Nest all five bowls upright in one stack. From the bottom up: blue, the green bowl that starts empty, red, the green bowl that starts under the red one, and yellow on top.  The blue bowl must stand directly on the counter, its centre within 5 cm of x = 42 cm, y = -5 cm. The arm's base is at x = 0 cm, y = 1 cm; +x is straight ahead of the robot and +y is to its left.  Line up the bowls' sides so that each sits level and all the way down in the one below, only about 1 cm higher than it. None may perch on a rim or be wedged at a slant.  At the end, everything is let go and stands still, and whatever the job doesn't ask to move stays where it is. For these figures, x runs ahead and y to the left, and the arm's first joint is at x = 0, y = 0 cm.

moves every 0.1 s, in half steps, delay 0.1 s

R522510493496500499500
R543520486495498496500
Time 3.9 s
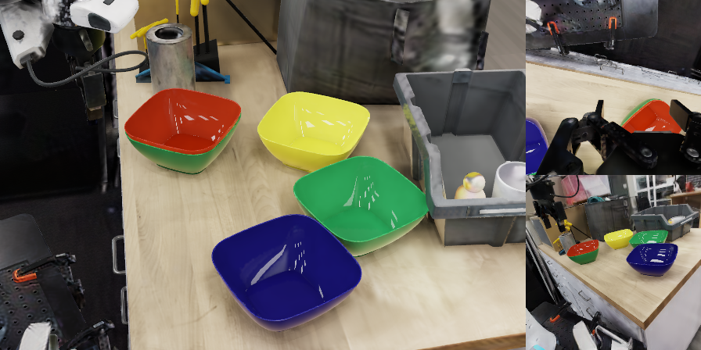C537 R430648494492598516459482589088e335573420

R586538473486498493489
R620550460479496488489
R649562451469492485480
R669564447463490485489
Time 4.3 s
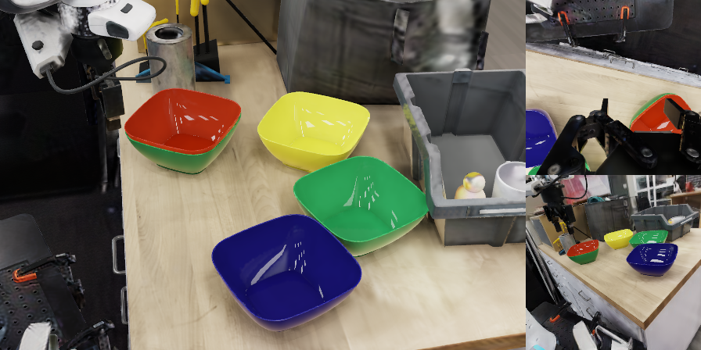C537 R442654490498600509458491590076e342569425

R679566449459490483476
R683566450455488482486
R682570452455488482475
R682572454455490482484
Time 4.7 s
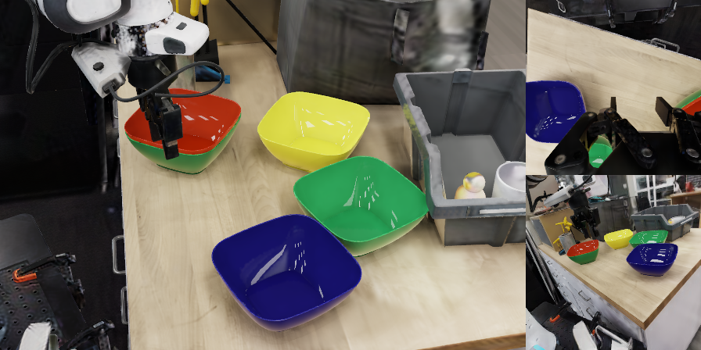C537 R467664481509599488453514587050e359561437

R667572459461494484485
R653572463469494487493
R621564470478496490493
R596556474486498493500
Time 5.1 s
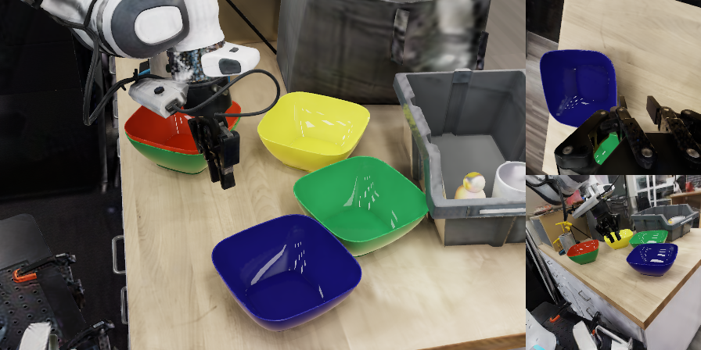C537 R488675474516595472451532581034e378559447

R562532486491500495500
R541512493495500496500
R526498499
R519490500
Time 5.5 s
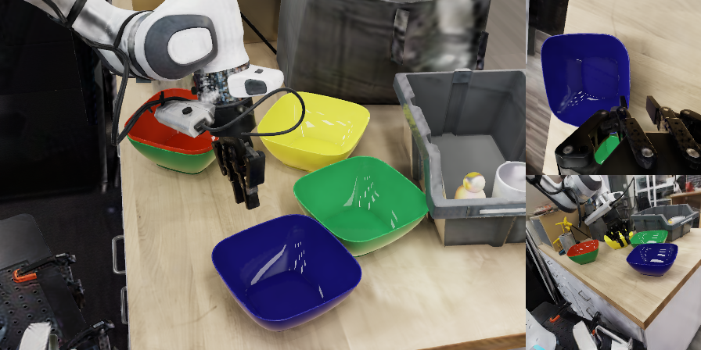C537 R494681472516594469451535580033e387560450

R515490499
R513492498
R510494497
R507498498
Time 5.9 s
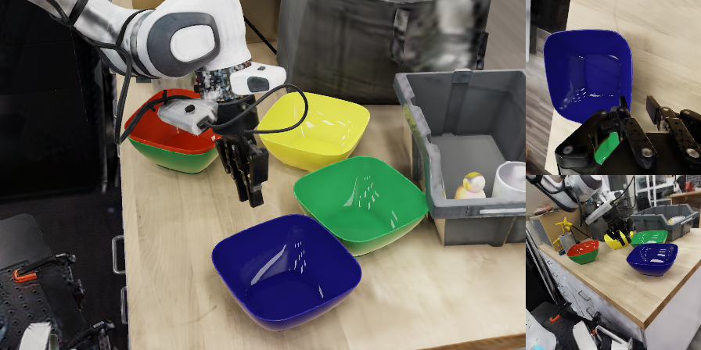C537 R495679472518593469452536580033e388560450

hold
hold
hold
hold
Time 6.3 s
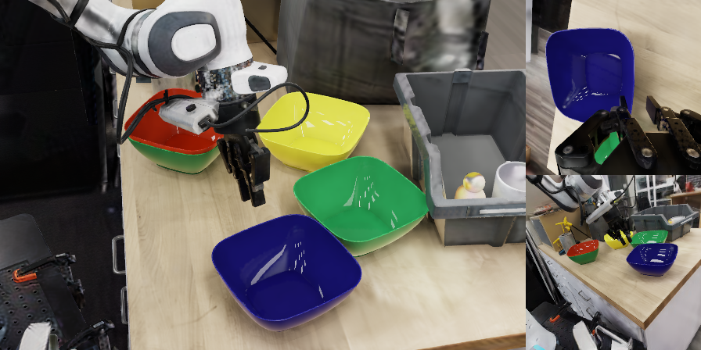C537 R496679472518593468452536580033e388560450

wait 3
R496520494
R494540487
R495554483
R495560479
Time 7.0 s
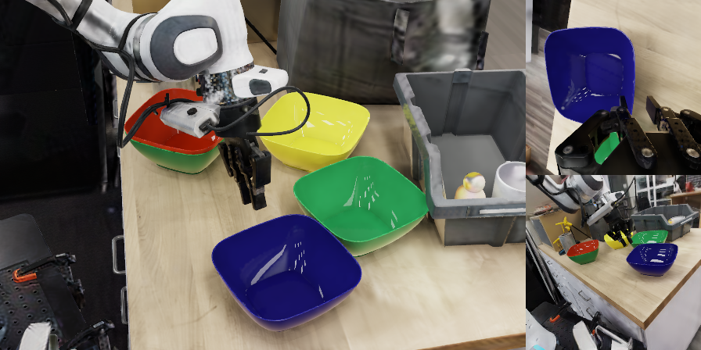C537 R496683471518593468452537580033e390561451

R496554482
R500544483
R498532487
R498526487
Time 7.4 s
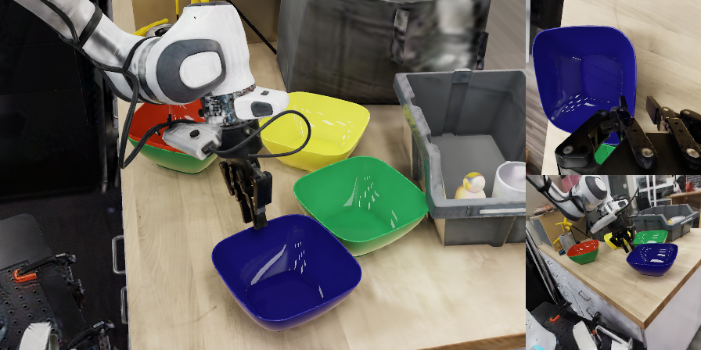C537 R497690469518593468452537580033e394562452

R497518490501498498468
R496512492501498498468
R494508494501500498471
R492506493503500499480
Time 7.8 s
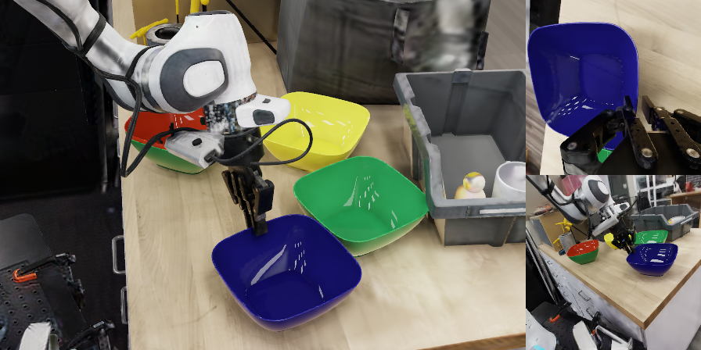C537 R497692468519593468451537579011e396562452

R492506493503500499489
R493506491
R482492502
R474480512
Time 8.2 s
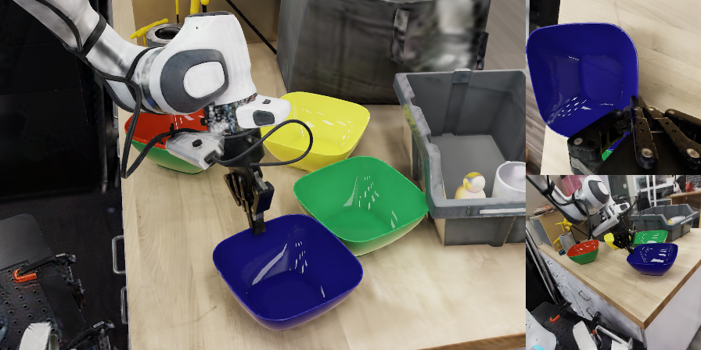C537 R497692468519593468452537579003e396562452

R452468540
R428456566
R398452596
R377454614
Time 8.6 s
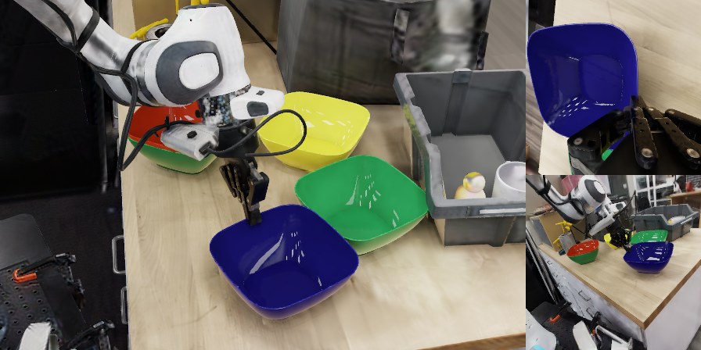C537 R493689477521593469451537579003e392562453

R365466620
R361476618
R372492603
R386502589499504504498
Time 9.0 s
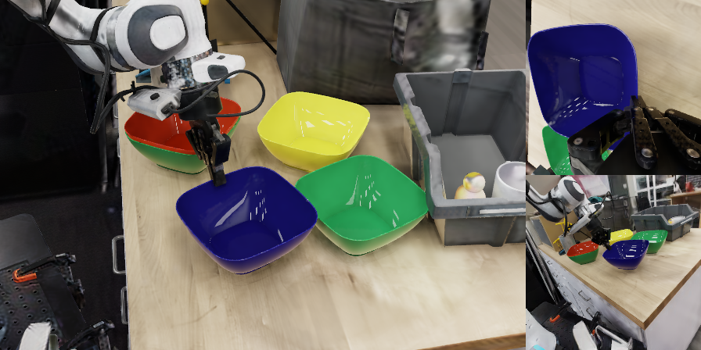C537 R474687500522593469451537579003e385560455

R408508563499504504498
R427512544500504506498
R450510521500506506498
R467506503500506506498
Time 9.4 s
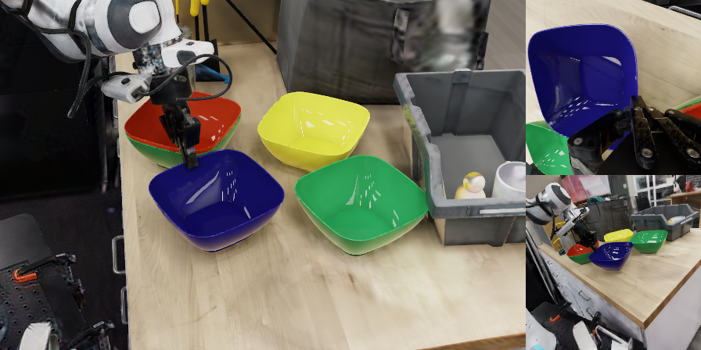C537 R466688508522593470451537579003e383560456

R477502494498506506498
R479500493498504506498
R481498493498504506498
R481496493498504506498
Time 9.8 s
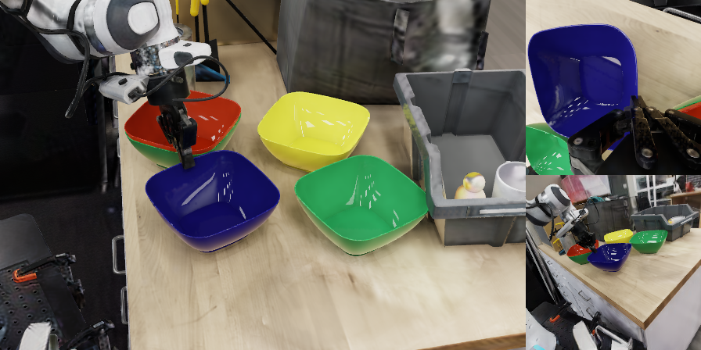C537 R466689508521593469451537579003e384560456

R482496496
R488494498
R494492498
R499492497
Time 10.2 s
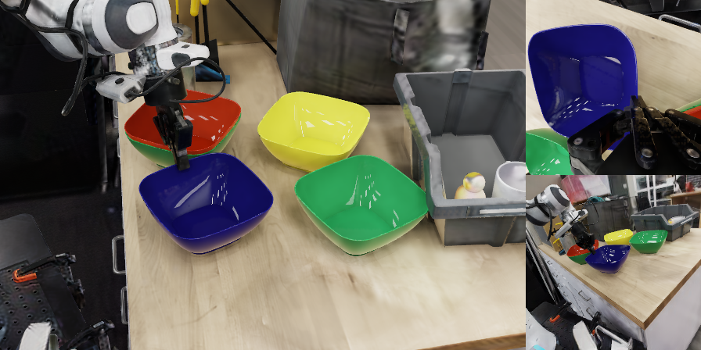C537 R463689508518593468452537580003e384560456

R501494496
R503496497
hold
hold
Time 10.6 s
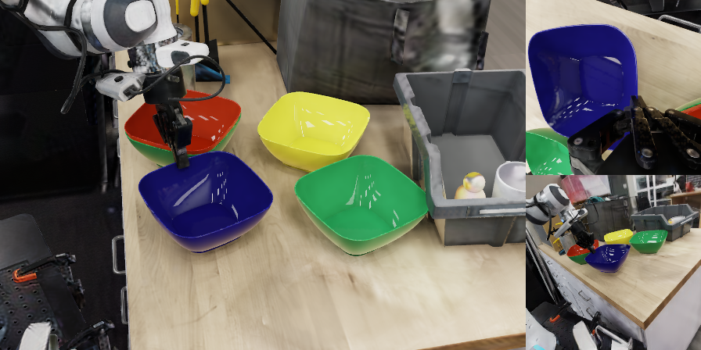C537 R464688507519593468452537580003e383560456

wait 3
R502510505500504500498
R507518509500508500498
R507524509500508500498
R507528509501508498498
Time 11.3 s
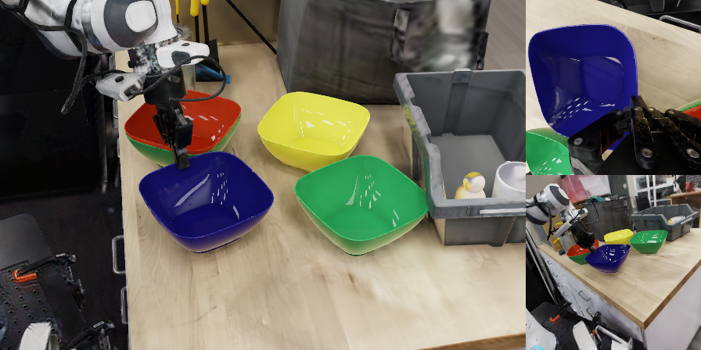C537 R463689507518593468452537580003e383560456

R509526510501506498524
R511520510503506499524
R513516511503504497522
R514514514503504497513
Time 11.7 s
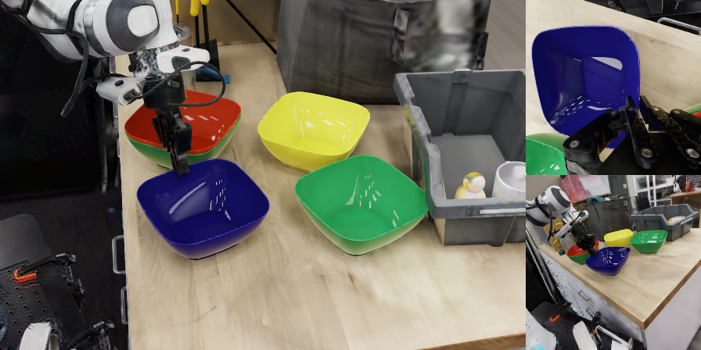C537 R463691506517593467453537580023e385560457

R514514514
R514514514
R512514513
R513512511
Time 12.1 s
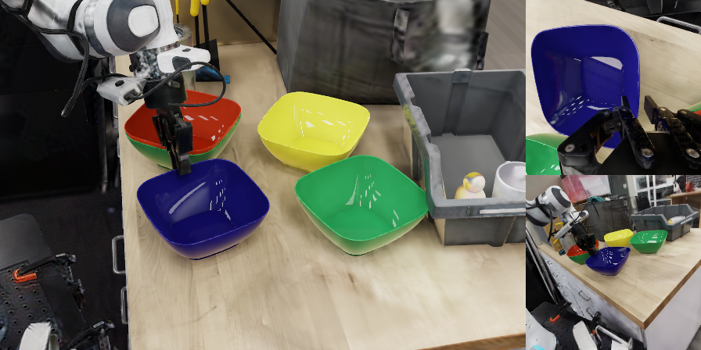C537 R463691507517593468454536581028e385561457

R510510508
R509506503
R506502500
R505498498
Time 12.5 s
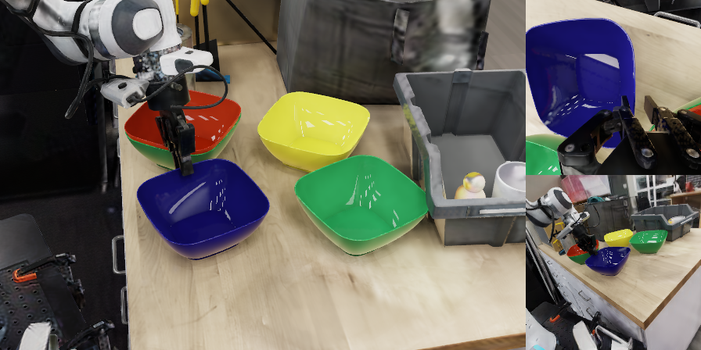C537 R464693509517593468455536582028e387561458

R503496497
R501496496
R499498497
R499498497
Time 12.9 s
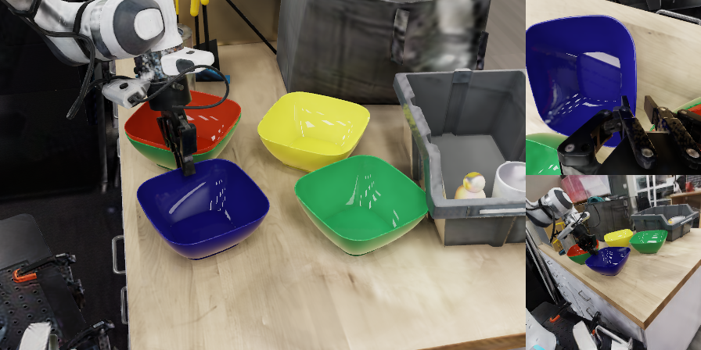C537 R465693508517593468455536582028e387561458

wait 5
R493470508
R487442519
R502406530
R516378539
R559386538498498506500
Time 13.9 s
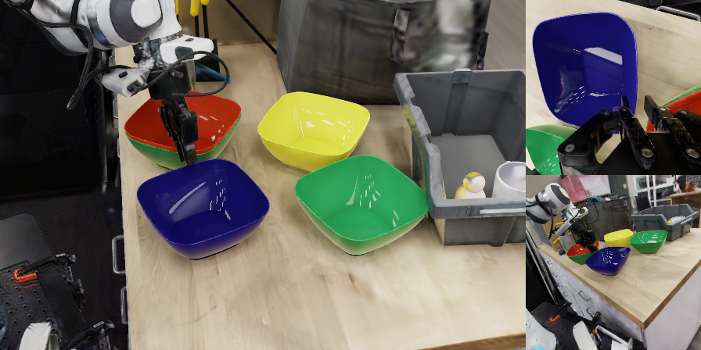C537 R468680512521592468456538582028e385560457

R596408534499496508500
R627446524499496510500
R650480515498496512500
R664510509498496512500
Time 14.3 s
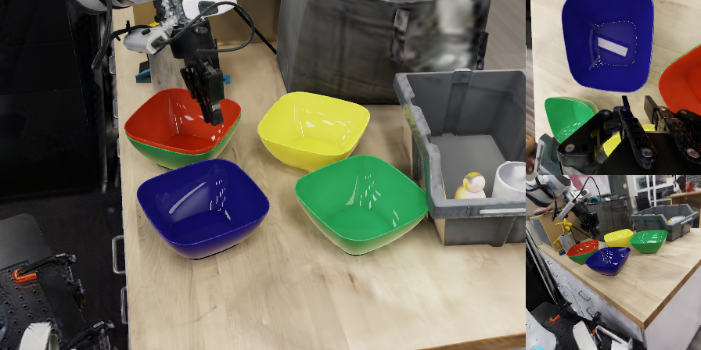C537 R484668514523593470455538581028e388562458

R671526507496496511500
R673542504494496511505
R671552503495494509505
R651564500495496509505
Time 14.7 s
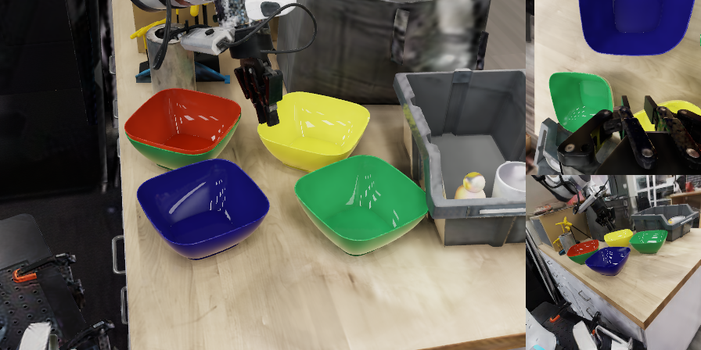C537 R508671513522593470453537581032e404567463

R630574497495496507500
R596572498495496507500
R570568499496496505500
R545546505499494504500
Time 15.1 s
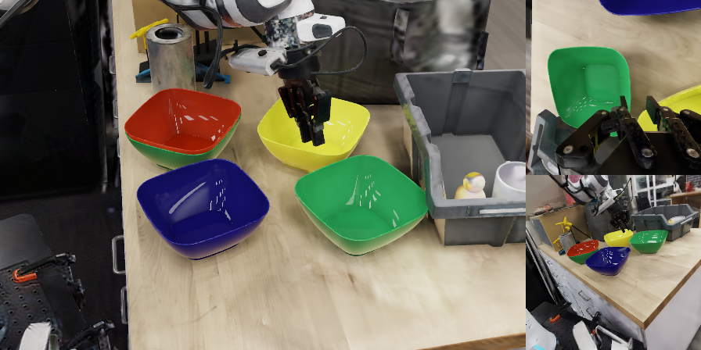C537 R525681510520593469452537580033e417575467

R526528509
R515514512
R509506510
R506508508
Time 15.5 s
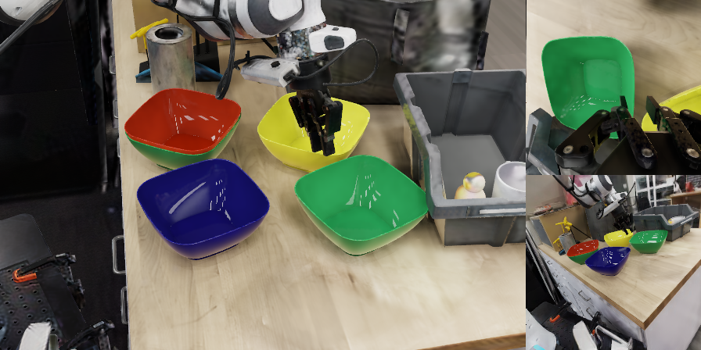C537 R527683510520593469452536580033e420578468

R504510508
R502510507
R501506504
hold
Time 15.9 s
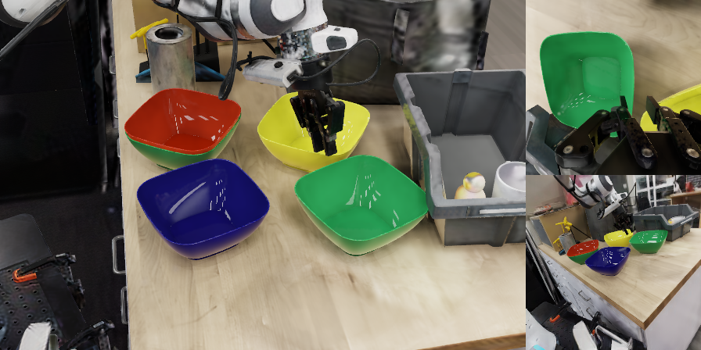C537 R527684511520593469450536579033e421578469

hold
R496498499
R496498499
R494498498
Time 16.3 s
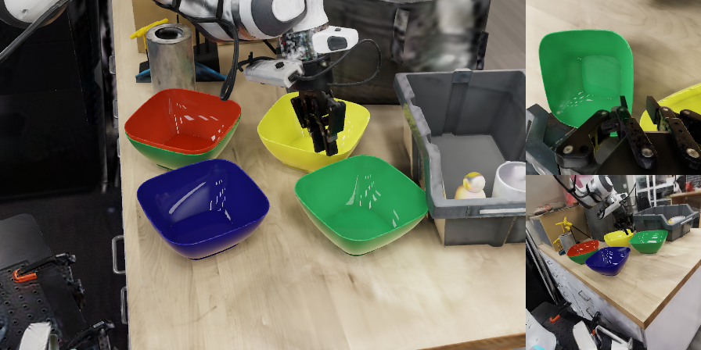C537 R528684511520593469450537578033e422579469

R494498498
R494498498
R494498498
R494498498
R494498498
R498514493
R500532487499498502500
R502542484
R505548487
R510544491
R510536495
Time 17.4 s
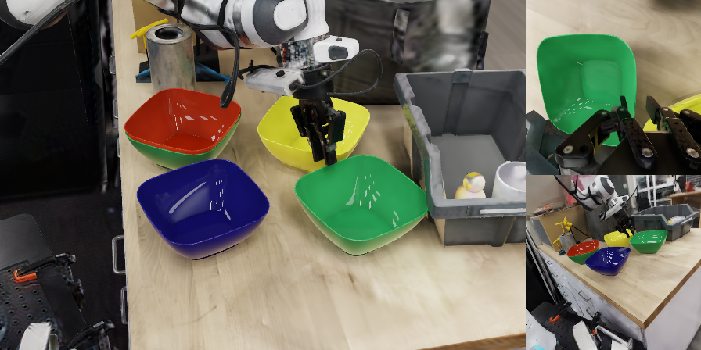C537 R527689509518593468450537578033e423580469

R510526497503496497468
R509518499503496497468
R508514501501496496471
R508512501501496496481
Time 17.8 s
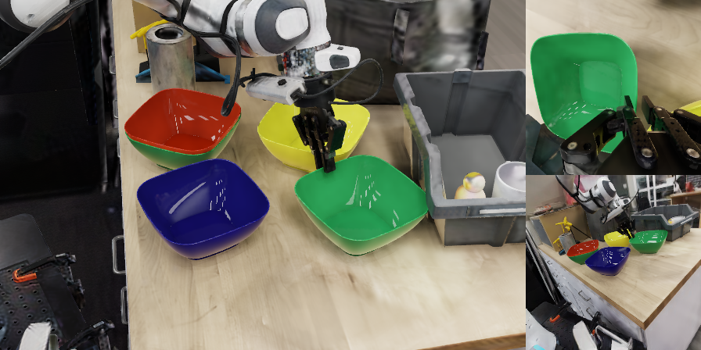C537 R528691508518593468449536578011e423581470

R508514501501496496490
R508514501
R500496500
R494478500
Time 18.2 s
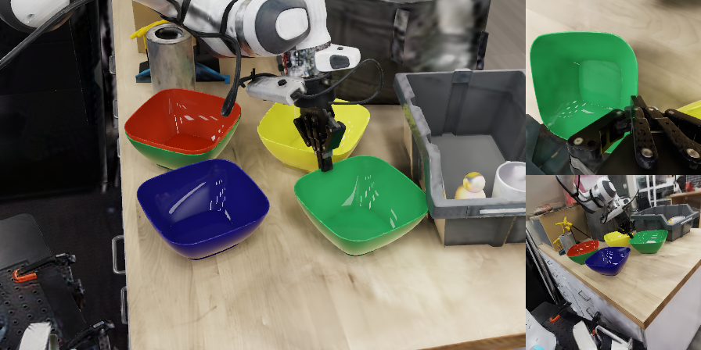C537 R528691508518593468449536578003e422580469

R473444499
R454412499501498496498
R418382497
R388364494501502498498
R357372490
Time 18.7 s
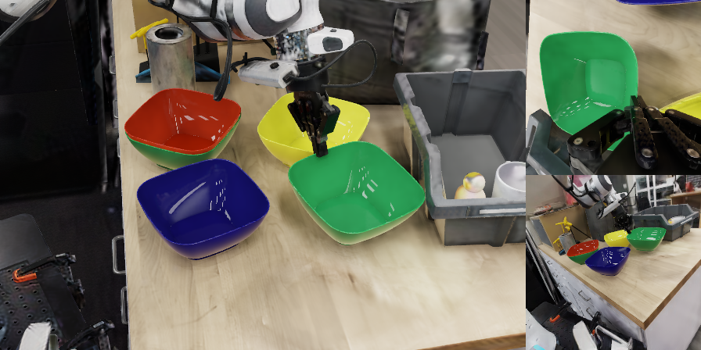C537 R522678509519593468450537578003e415574467

R335388486
R317428482503504499498
R306458480
R304494478501506498498
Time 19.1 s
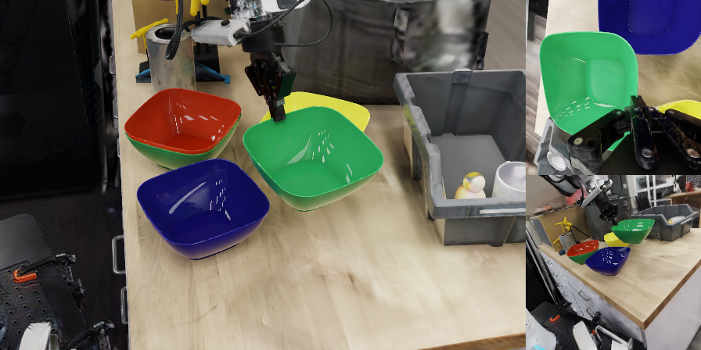C537 R500663509518593469449536578003e397564460

R305516476499506497498
R324532476499506496498
R342540478502506494498
R380538481502504494498
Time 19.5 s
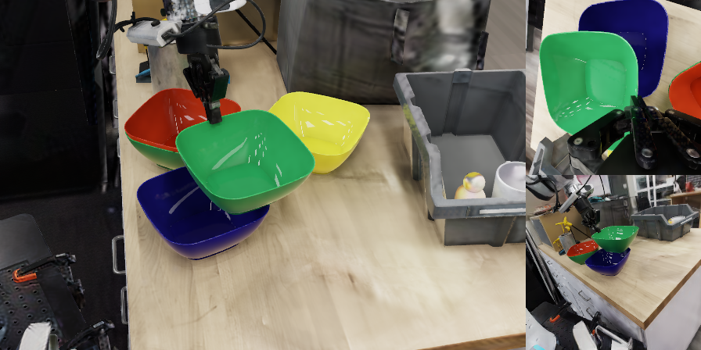C537 R473667508516593467450537578003e381560454

R410532485505504493498
R448518490505504493498
R474508495505502493498
R489502500505502493498
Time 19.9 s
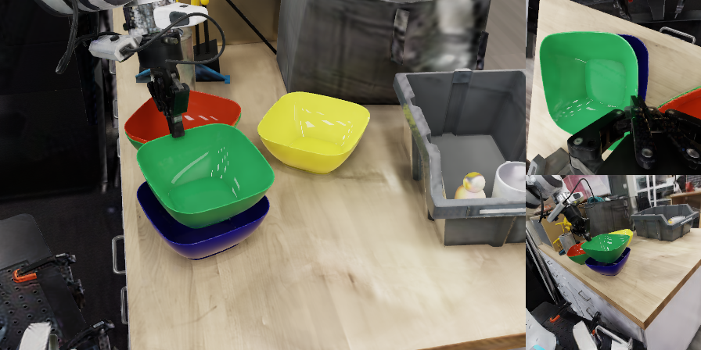C537 R462671506516593466450537578003e374559450

R497500503505502493498
R498498506505502493498
R498498506505502493498
R499498504504502495498
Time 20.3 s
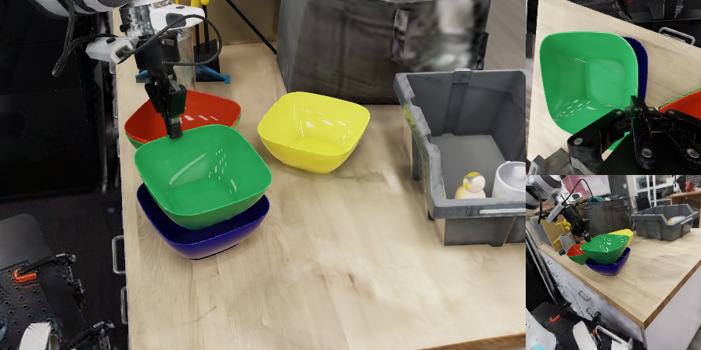C537 R461671506518593468451537579003e373559450

hold
R501498496
R503500497
hold
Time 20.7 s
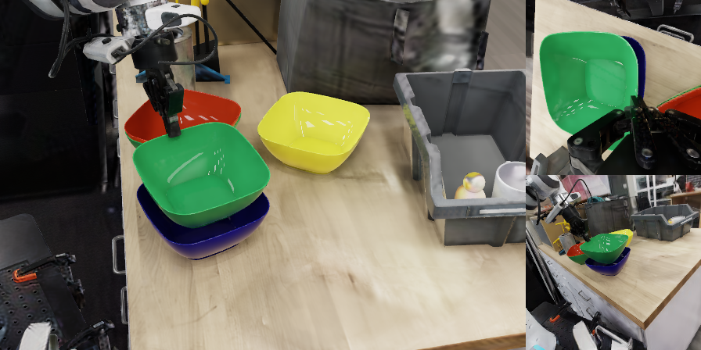C537 R461671506519593468452537580003e372559449

hold
hold
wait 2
R497526501494498500498
R493550502488498498498
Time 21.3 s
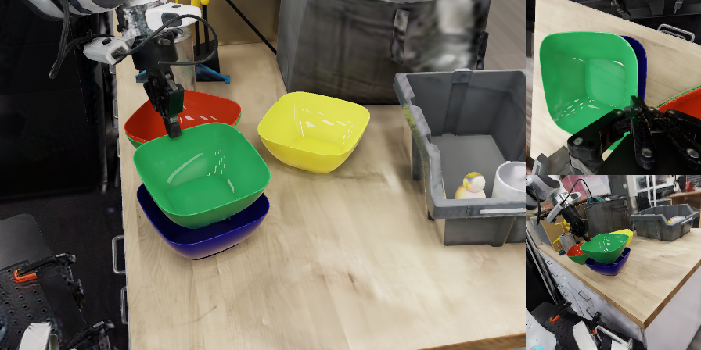C537 R461671506519593468452537580003e372559450

R493572502484496497498
R500582500481496493498
R509574499485496495498
R513562500491496497498
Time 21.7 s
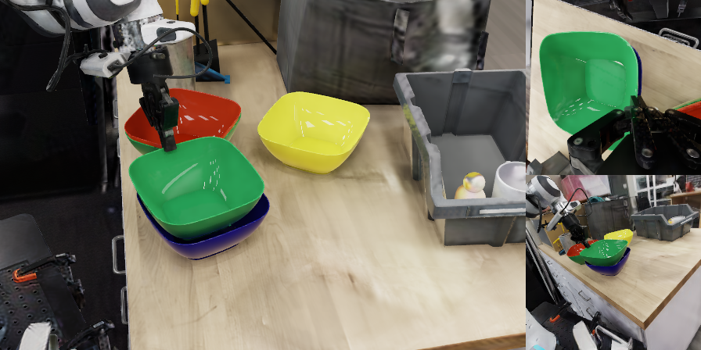C537 R458681506520591462452542577003e376559453

R517546500494498498498
R515532499
R513522498495498496530
R513514498496498494530
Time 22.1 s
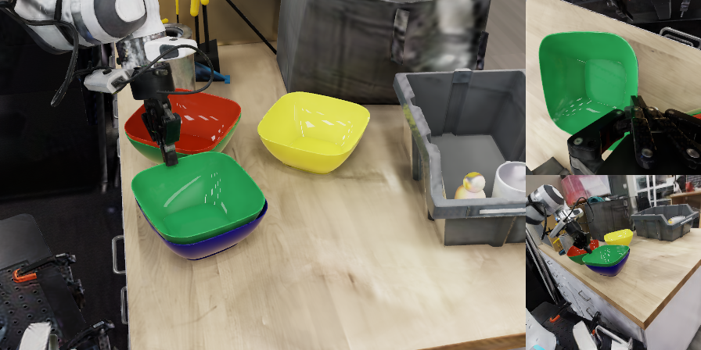C537 R459687506519590462451543576006e381560456

R513508500498498495527
R511506500497498497518
R511506500497498497509
R511506498
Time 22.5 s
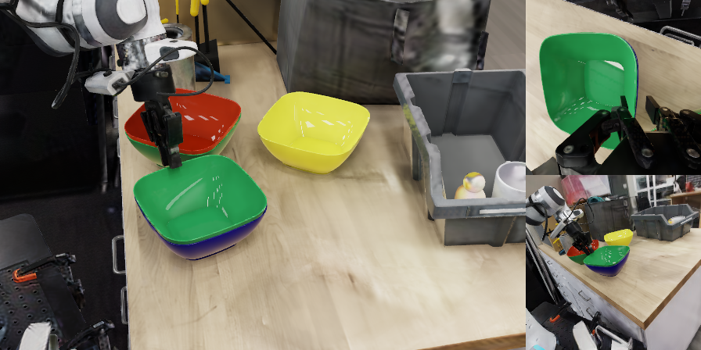C537 R459687506520590462452543576033e381560456

R511506498
R509506499
R506506500
R504502501
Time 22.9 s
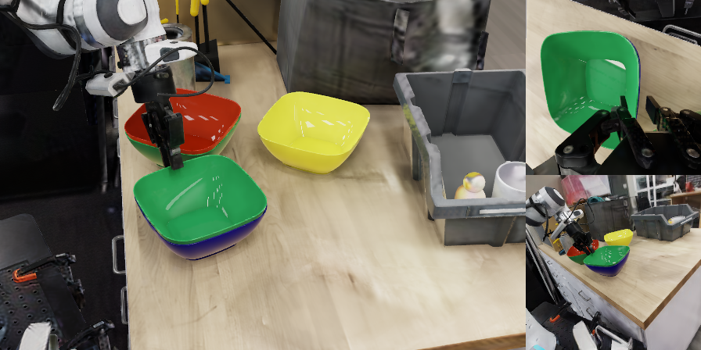C537 R460688506521589461452545575032e382560457

R504500501
R504498501
R504498501
hold
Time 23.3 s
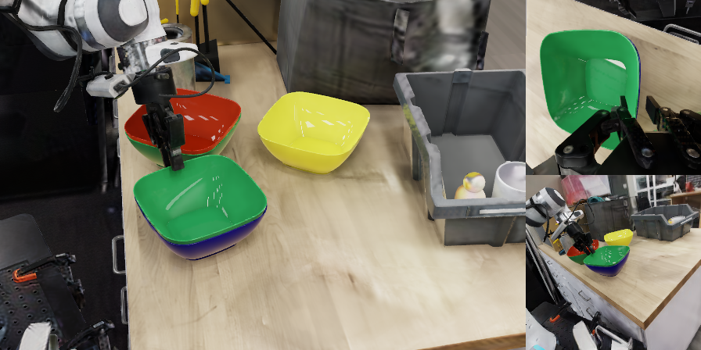C537 R460688506521589461452545575032e383560457

hold
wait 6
R494476511
R488452521
R465436558501486503500
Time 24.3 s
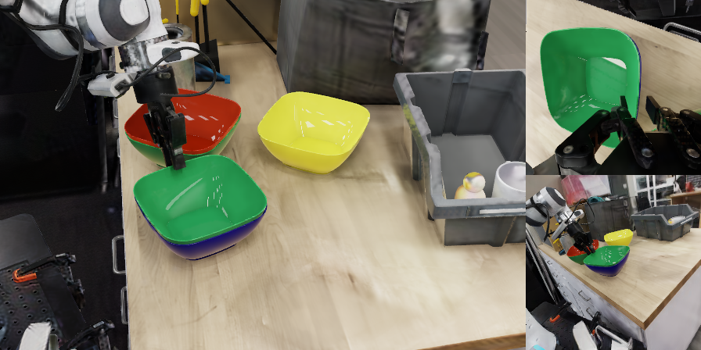C537 R461686508522589461452545575032e382560457

R438428591501474504500
R411436626504458508500
R396448644506446508500
R394466649505436510500
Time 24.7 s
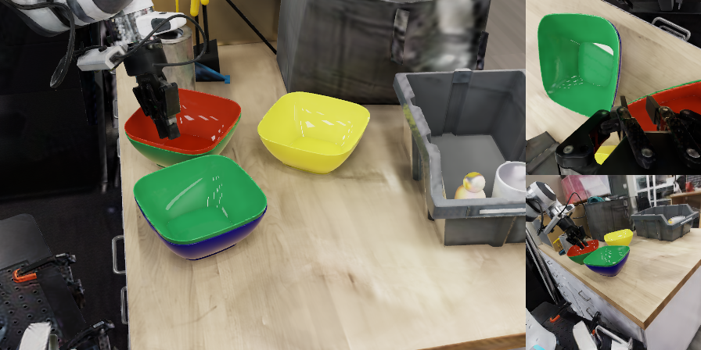C537 R452678527530590469437543564032e379560457

R398480651507432511500
R411498645507440511500
R422514638506448513500
R445532608502462511500
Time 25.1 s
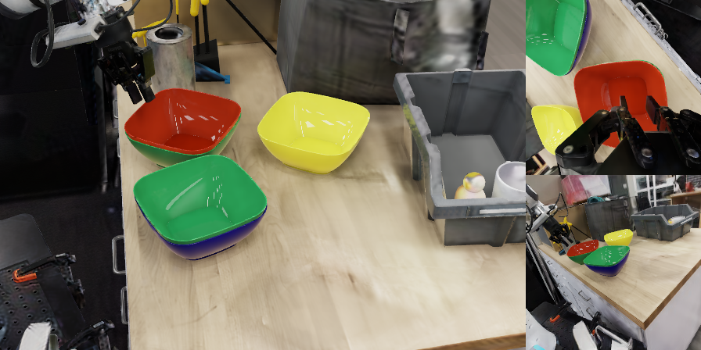C537 R440676546535592481421540546032e378560460

R464544583501474509500
R485538550500484506500
R492524529499490504500
R495510515499494504500
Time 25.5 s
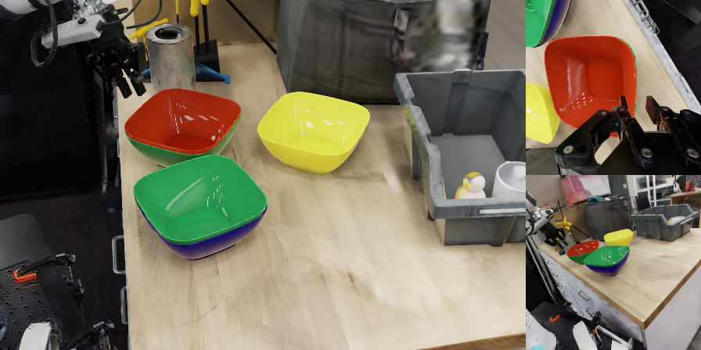C537 R437681555534593485415537538032e382562465

R494500511
R494496506
R494496504
R492498504
